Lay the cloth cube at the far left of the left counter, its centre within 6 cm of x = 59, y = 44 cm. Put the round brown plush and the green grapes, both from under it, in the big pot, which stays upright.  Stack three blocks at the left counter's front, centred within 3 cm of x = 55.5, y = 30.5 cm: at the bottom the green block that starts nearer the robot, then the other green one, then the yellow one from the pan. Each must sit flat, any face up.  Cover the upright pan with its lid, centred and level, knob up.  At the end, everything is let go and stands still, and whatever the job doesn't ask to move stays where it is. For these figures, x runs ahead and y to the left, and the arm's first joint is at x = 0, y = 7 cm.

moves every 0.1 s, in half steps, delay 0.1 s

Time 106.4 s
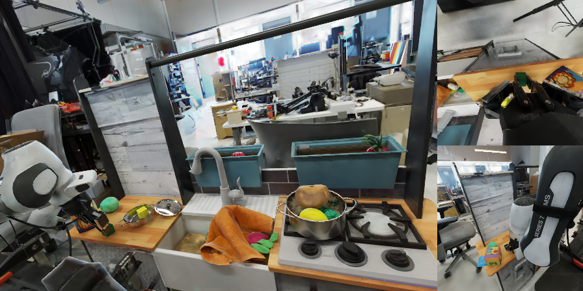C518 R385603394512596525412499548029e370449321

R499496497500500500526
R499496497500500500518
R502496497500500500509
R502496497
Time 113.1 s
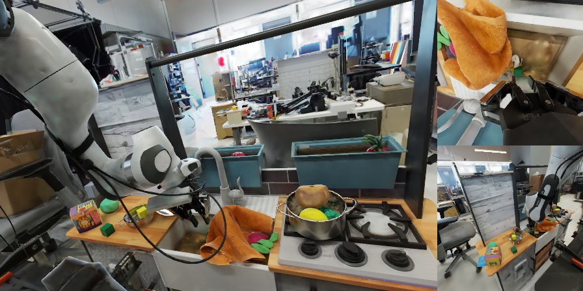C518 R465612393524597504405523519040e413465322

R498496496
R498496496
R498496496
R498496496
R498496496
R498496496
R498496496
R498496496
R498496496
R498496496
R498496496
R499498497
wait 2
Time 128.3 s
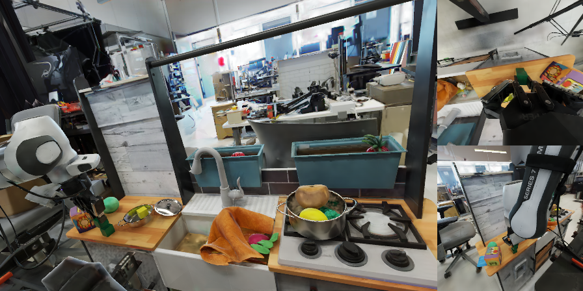C518 R386592393507599511413501549029e378438317

R499520516
R499518516
R500516512
R500512507
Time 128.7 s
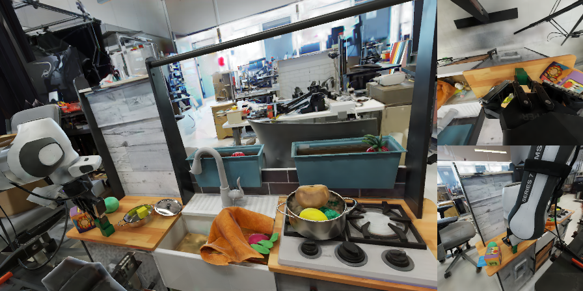C518 R385594394507599511413501548029e378440318

R501508503
hold
hold
hold
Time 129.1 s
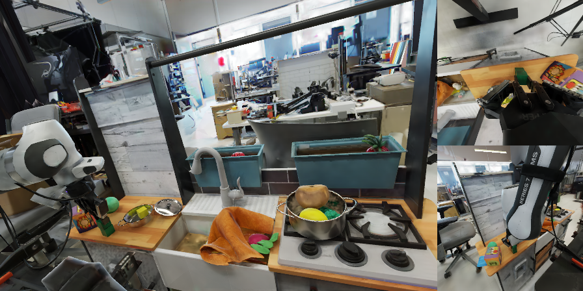C518 R386595395506599510412501548029e379442319

R498498496
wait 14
R499498497500500500526
R501498498500500500526
R501498498500500500526
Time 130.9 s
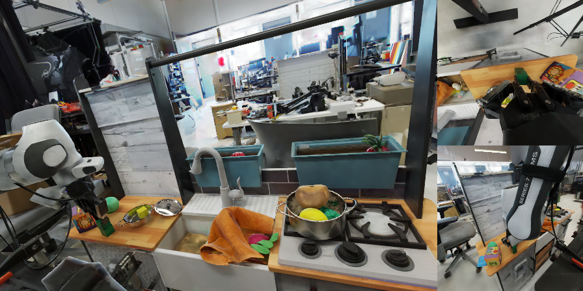C518 R385595395506599510412501548033e379442319

R502496501500500500519
R501496503500500500509
R502496504
R501496503
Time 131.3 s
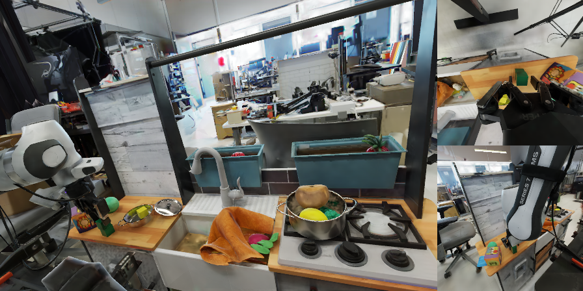C518 R385595394506599510412501548055e379441319

hold
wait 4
R501490498
R501476498
R501454496
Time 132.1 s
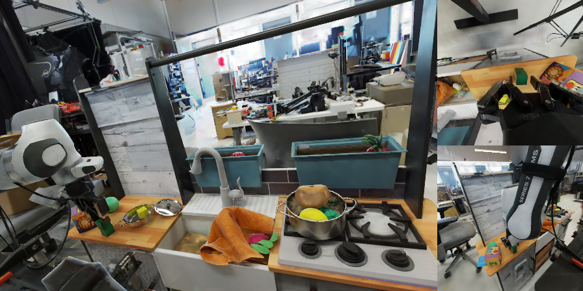C518 R385595394506599509412501548054e379441319

R502434494
R526436508499508502484
R551444521498516503484
R554464523498518503487
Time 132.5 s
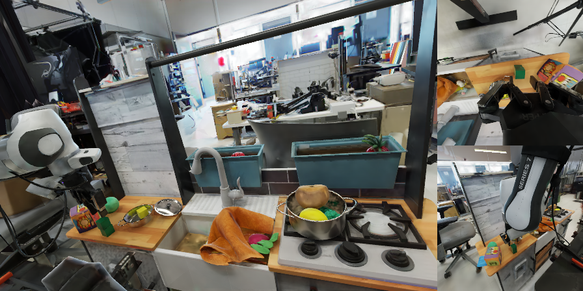C518 R385588395506599509413500548052e379436316

R566488534498524506500
R568506542498528506500
R566518548499530509500
R554522549500526507500
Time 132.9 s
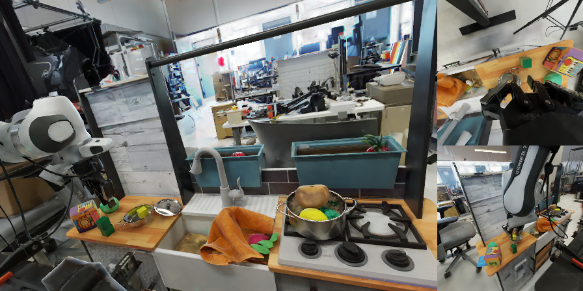C518 R396582398505600507419500559038e384434315

R545528548500522507500
R533530545501520506500
R525530542501518506500
R521528540501516506500
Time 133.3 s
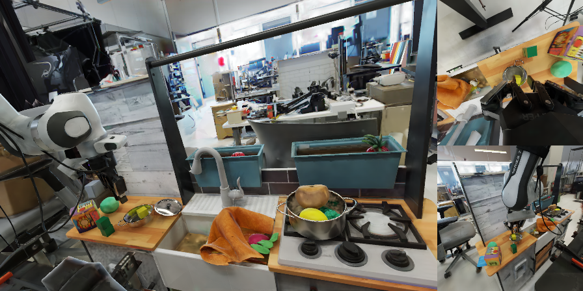C518 R404583402503600506425499567038e388436317

R519526536501512506500
R519524534501512506500
R518524531501512506500
R516524530501512506500
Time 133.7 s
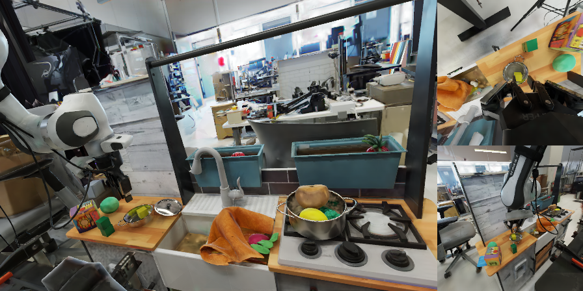C518 R406584404502600505429498570038e390439318

R516524530499510504500
R511522527501508503500
R506522523502506504500
R503522521503506502500
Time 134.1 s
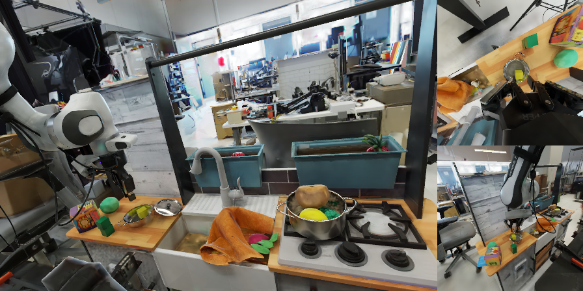C518 R408584406501600504431498572038e391440319

R502522518
R502520518
R502520518
R503518517
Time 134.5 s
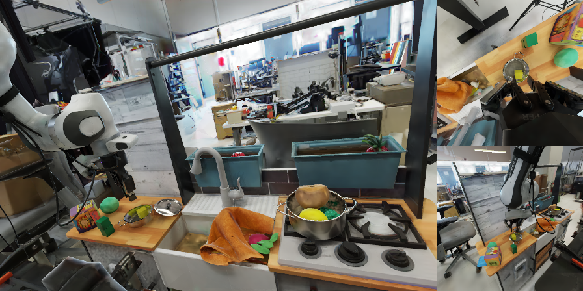C518 R408585406501600505432497573038e391441319

R504514512
R503508509
R501502506
R499498504
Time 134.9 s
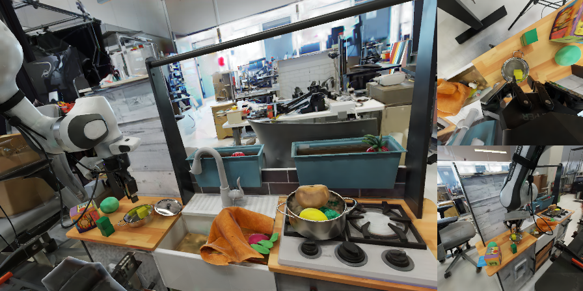C518 R409587408500600505433496574038e392443320

R499496502
R498496499
R499498497
R501498496
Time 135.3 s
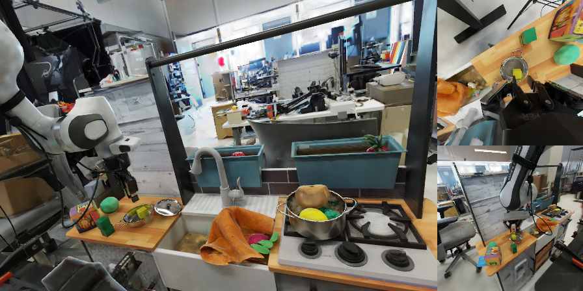C518 R409587409500600506433496574038e392444320

R499498494
R499498494
R499498494
R499498494
R499498494
R499498494
R501498496
R499496497
R499496497
R498496499
R497506498499498494500
R497518498499498490500
R498536499500496486500
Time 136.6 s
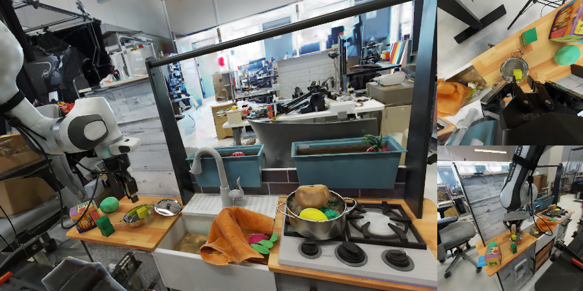C518 R408587408501600506433496574038e391444320

R502554501500496481500
R508564503501496484500
R514566507500498488500
R520560510501498491500
